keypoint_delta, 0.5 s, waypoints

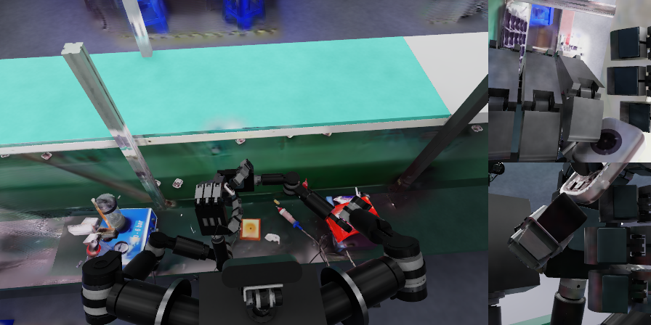R -76 999 527, -2 -46 -89, 77 -57 28, 6, tips -112 -72 125, -94 -92 121, -62 -99 115, -40 -117 108. L -70 999 531, 22 43 88, -71 -54 44, 44, tips -111 61 134, -117 123 134, -85 132 133, -62 151 125. Camera 1380, -1 84 55, 100 1 0

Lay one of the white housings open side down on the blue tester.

R502499501482513493519486506t500503503i493490509m486481512r487481512 L500500500503503496492495504i501499498m505493497r504494498
